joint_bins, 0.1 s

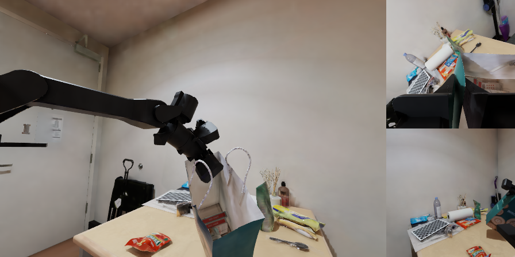R joints -22 87 85 -26 -1 37, 434 -166 332, 83 -30 -47, -54 -65 -54, 3. Camera -38 -298 387, 92 37 10, 37 -93 3

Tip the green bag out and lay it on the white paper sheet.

121 126 128 128 130 156 0
